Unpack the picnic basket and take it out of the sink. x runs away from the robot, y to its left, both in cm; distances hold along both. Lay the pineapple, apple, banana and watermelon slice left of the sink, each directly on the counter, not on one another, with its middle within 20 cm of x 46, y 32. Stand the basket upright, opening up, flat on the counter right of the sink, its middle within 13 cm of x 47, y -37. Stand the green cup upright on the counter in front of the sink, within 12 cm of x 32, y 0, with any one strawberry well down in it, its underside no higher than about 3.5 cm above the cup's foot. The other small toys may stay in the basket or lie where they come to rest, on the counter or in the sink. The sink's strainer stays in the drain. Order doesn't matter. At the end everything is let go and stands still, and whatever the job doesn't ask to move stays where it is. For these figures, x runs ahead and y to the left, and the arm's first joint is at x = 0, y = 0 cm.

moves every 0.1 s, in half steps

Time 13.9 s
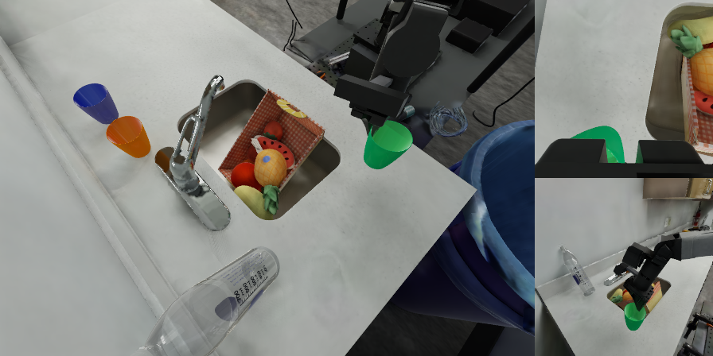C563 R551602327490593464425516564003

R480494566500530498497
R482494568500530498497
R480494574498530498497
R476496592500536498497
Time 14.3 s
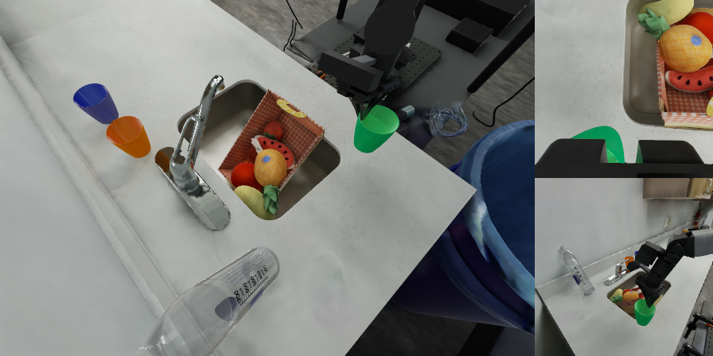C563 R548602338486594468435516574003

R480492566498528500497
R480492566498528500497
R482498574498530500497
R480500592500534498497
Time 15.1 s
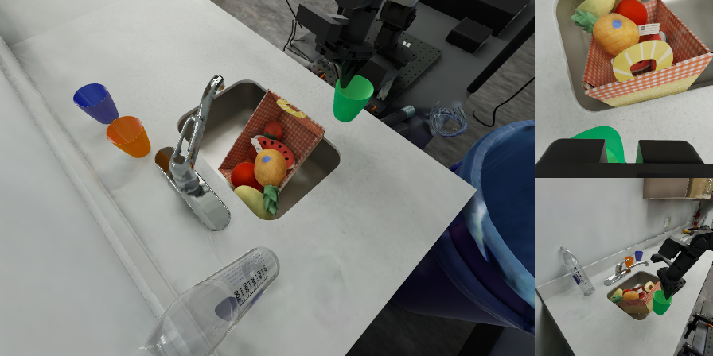C563 R541601359478594473458516589003

R486502569500526498497
R490502571500526498497
R493506579502528496497
R488508593502532496497
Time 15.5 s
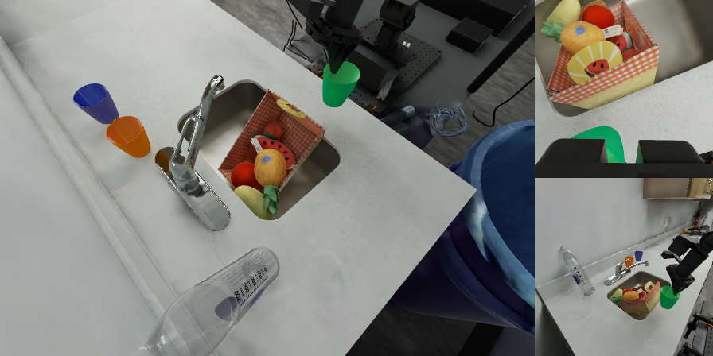C563 R537600370475594477471516595003

R494506569502524496497
R497514564502522496497
R497522564502522496497
R501522556502520496497
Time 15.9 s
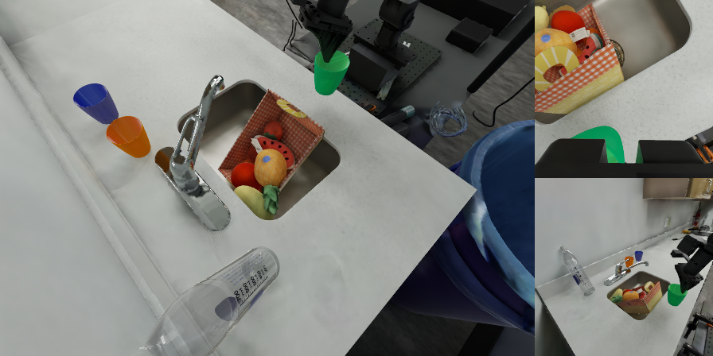C563 R534602380474595482483514597003

R501528540500514498497
R503536530498512500497
R504544526498510498497
R508544521500508498497
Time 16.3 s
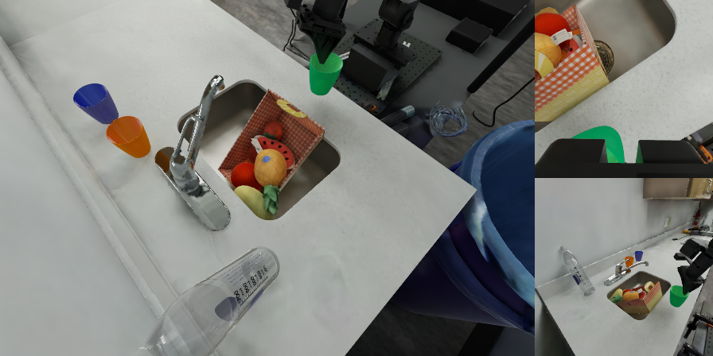C563 R533607384473595483487514598003

R509538513
R511528511
R511526511
R509528511
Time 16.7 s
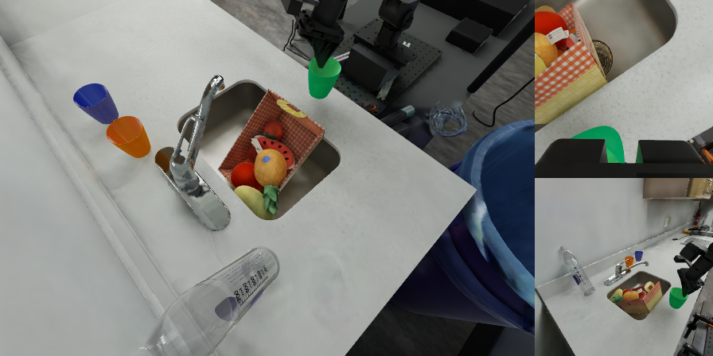C563 R533609384472594482487515598003

R511530511
R511532513
R511534511
R511530511
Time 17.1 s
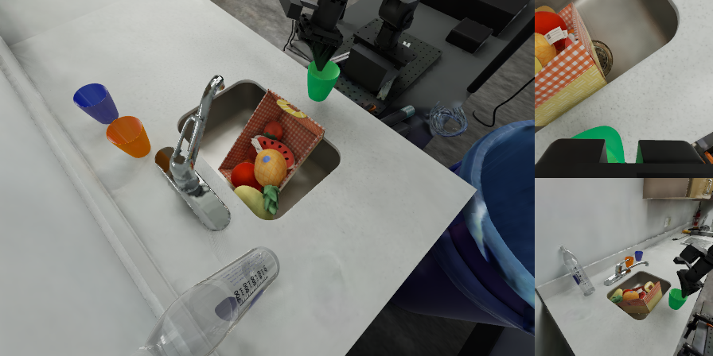C563 R533612384471594482487515598003

R511526513502504496497
R511524513502504496497
R511522513501504494497
R511522513501504494497
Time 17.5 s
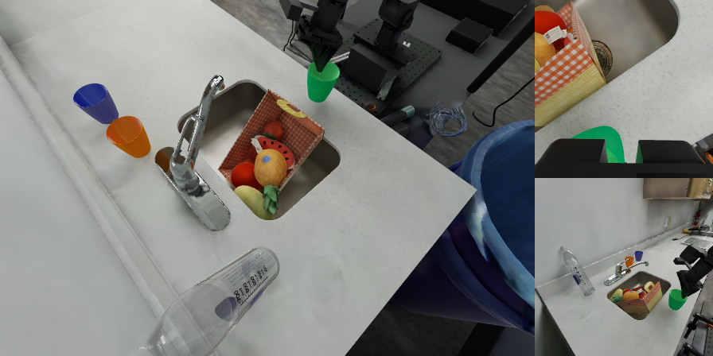C563 R533612384471594482487515598003

R511520511502504496497
R511516509
R506508505500502498525
R500502502500502498525
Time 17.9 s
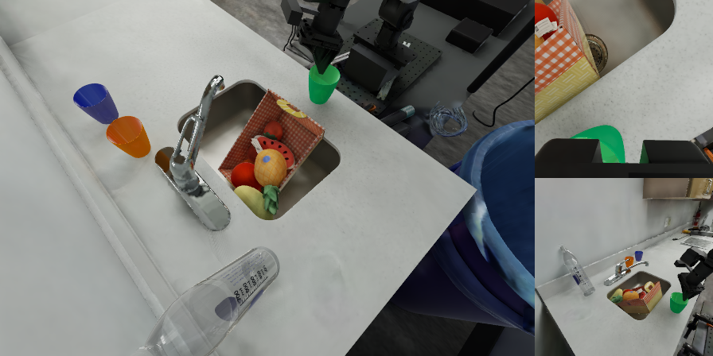C563 R534615386473595483489514598018

R498500500498500500520
hold
hold
hold
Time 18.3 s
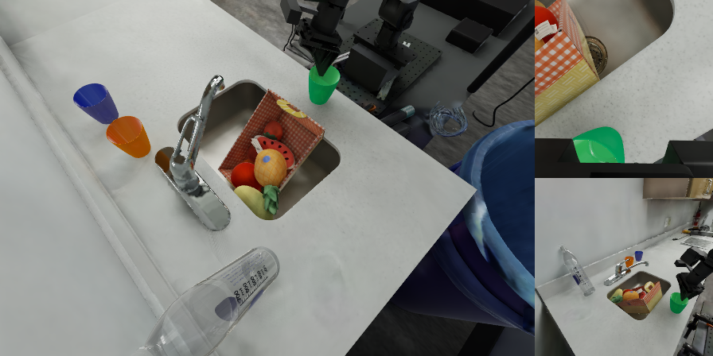C563 R534615386473595483489515598028

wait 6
R500474498
R500450498
R493418493
R476388478495498510500
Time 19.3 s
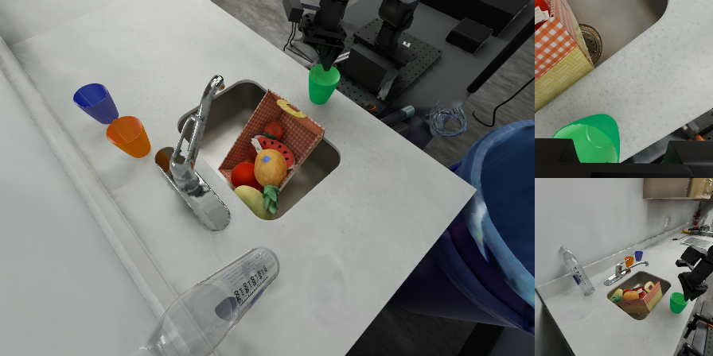C563 R537610387478597486490512599028

R470386454494486519522
R472398436494474521522
R479424421498460522511
R483448415502452522500
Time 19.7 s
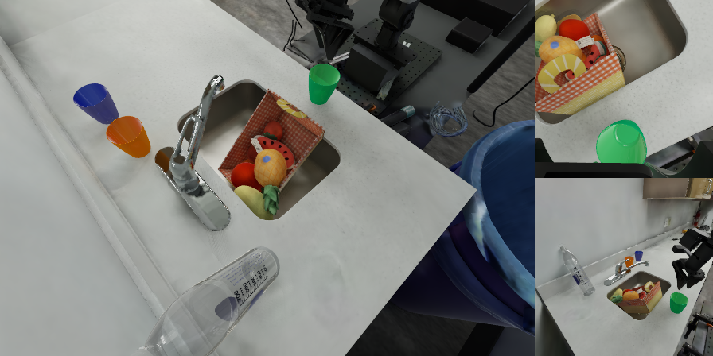C563 R533596378472593479477515596051

R485468415508450519500
R483472417510450519500
R477470418508448521500
R475472420508448523500
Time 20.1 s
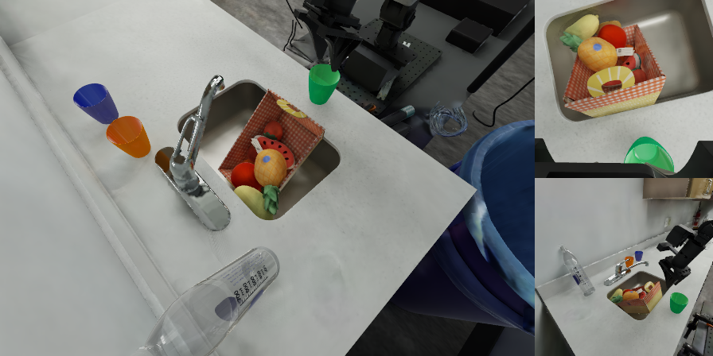C563 R531593364471592473452510587050

R475480424508446523500
R473486422508446523500
R469490422508446525500
R467492420506444526500
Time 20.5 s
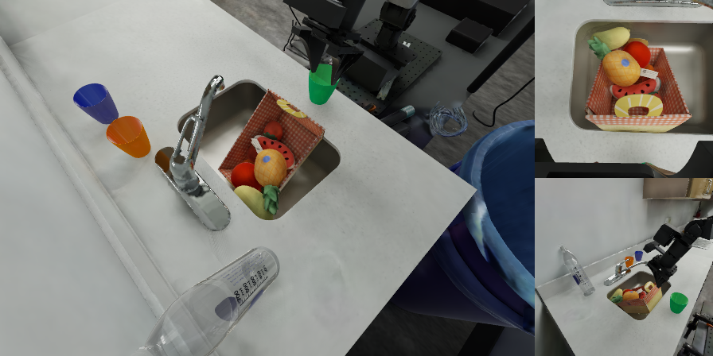C563 R528593353470590468430502571050

R469494422504444526500
R469498422504442524500
R469502422506442524500
R471504420506440522500
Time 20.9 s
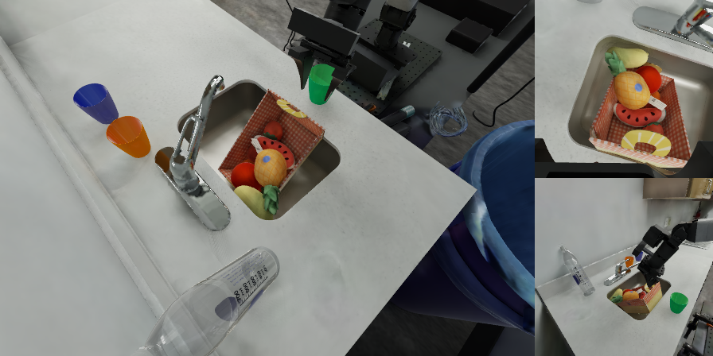C563 R522594344470588463414492550050

R471510418504440522500
R469512414504440522500
R468522412504442522500
R468530410502444522500
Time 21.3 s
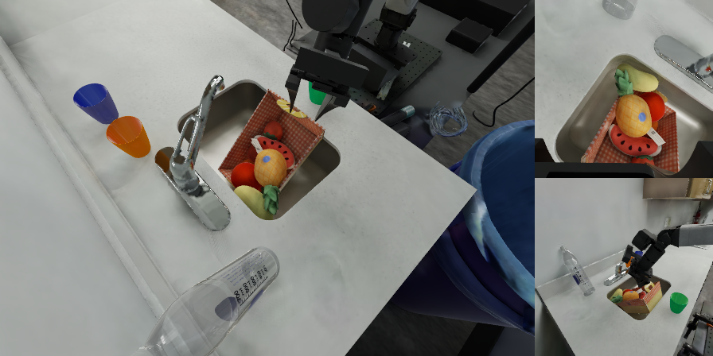C563 R516599332473587457405483526050

R478524430501454516500
R481534437503462512500
R476540434501468512500
R474552428499470512500
